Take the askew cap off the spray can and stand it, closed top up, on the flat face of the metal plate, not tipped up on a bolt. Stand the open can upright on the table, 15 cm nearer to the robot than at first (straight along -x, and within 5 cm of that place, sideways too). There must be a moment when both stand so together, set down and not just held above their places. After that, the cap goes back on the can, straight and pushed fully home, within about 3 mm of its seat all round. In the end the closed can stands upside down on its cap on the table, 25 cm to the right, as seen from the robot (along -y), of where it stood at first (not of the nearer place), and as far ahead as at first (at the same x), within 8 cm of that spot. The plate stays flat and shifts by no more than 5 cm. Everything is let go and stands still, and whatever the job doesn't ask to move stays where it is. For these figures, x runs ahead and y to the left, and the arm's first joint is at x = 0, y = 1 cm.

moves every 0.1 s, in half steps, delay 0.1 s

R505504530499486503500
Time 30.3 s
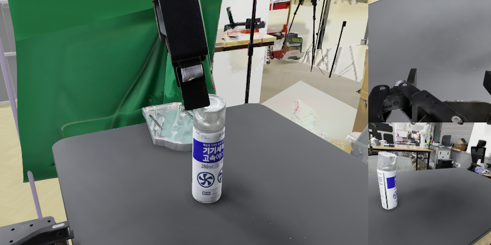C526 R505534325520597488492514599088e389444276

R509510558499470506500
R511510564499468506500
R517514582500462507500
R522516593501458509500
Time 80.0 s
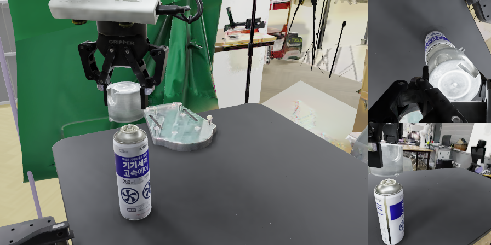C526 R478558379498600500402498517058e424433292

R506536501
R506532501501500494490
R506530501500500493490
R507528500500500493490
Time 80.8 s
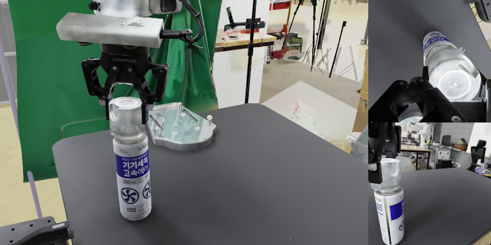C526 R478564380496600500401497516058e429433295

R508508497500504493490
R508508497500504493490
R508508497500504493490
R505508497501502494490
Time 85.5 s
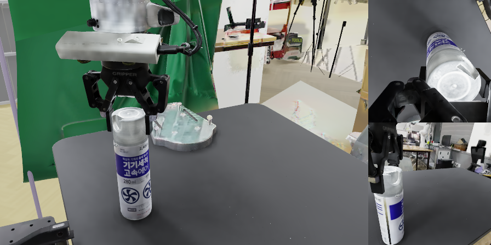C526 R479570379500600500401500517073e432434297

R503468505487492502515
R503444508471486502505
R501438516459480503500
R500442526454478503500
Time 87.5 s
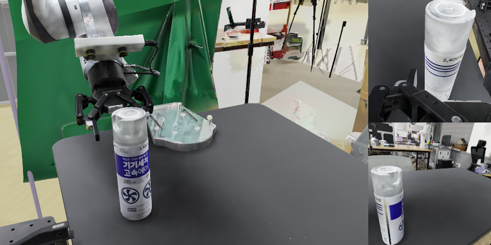C526 R474579387537543418409501460088e456477352

R492512513451480477500
R494506513456484481500
R494496513463486483500
R498480516474492489500
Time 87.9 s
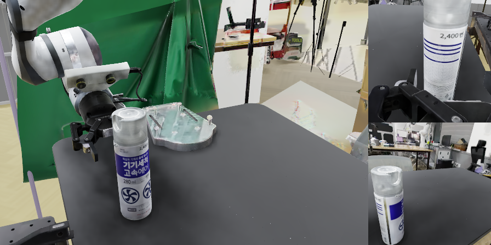C526 R473587387550521416414502449088e449493360

R498472516477494491500
R499466517480496491500
R498464516479496490500
R497468514479496490500
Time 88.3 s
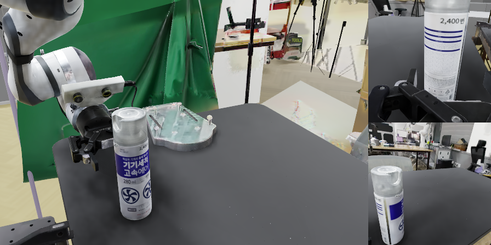C526 R473590387554512417416501446088e446501363

R494472513479494490500
R493472514479494490500
R493466514483496492500
R494460516487498494500
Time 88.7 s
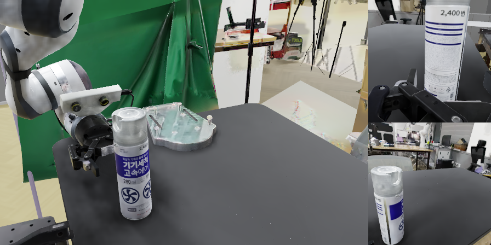C526 R473593386557505418418501443088e443506364

R495454518490500495500
R496452517491502497500
R498452516491502497500
R497452514492502498500
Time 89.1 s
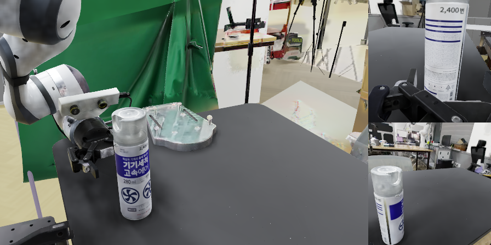C526 R473592387558502418418500442088e441508365

R496462512
R494474509
R495484503
R499490498
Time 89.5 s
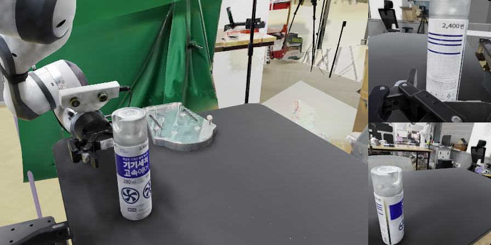C526 R472587389558500418418499442088e440508365

R499496496
R501498494
R499498496
R499498496
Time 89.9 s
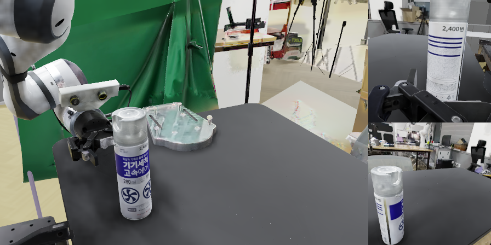C526 R473587389557499418418499443088e439508365

R499500496
R499500496
R501502494
R502502496
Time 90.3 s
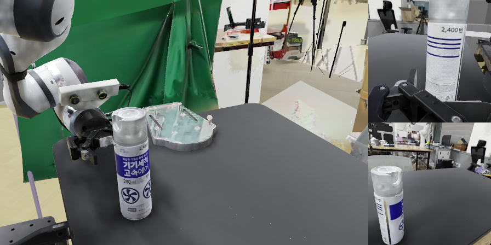C526 R472587389557500418418499443088e439508365

R502502496
hold
hold
R501504502
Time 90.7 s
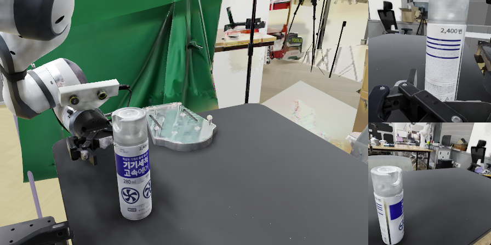C526 R472586388557499418418499443088e440507365

R501504502
R498504501
R498504501
hold
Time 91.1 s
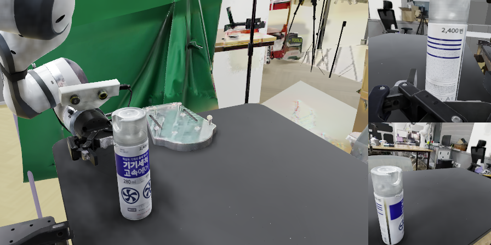C526 R473587388557500418418499443088e440507365

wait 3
R515504479
R527508461
R537508447
R531504456
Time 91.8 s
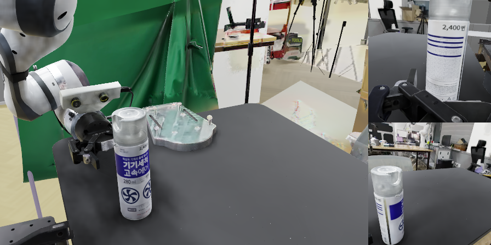C526 R475588385557500418418499443088e442505364

R527498461
R520494468
R516492470
R514494474
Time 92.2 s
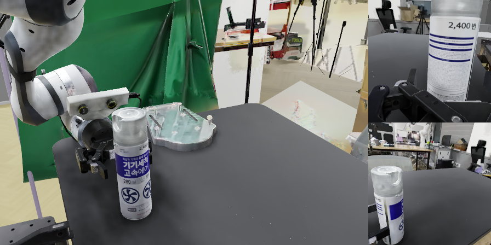C526 R479589379557500418418499443088e446501363

R514494477
R513496480
R511496481
R512496482
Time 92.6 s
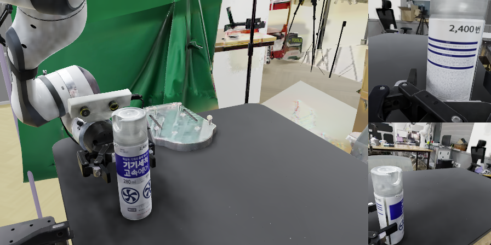C526 R481588376557500418418499443088e448498362

R512498485
R508498490
R504498495
hold
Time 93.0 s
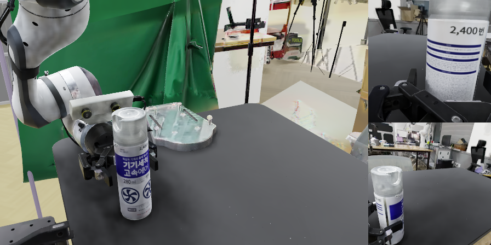C526 R482588374557500418418499443088e449497362

hold
hold
hold
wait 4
R503500501499500498460
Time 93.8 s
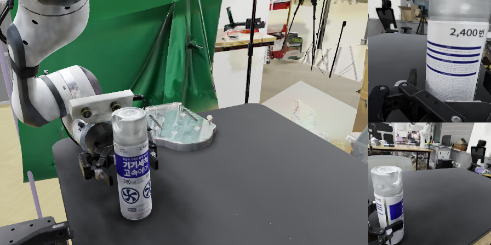C526 R482588374557500418418499443088e449496362

R503500501499500498460
R501500502500500500460
R501500502500500500460
R500500500500500500460
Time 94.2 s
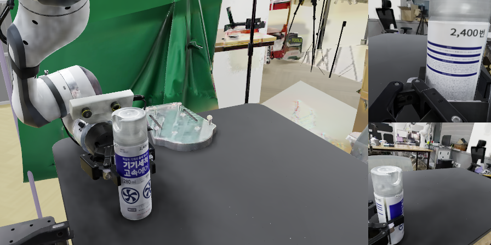C526 R482588374557500418418499443062e449496362

R500500500500500500460
R500500500500500500460
R500500500500500500460
hold
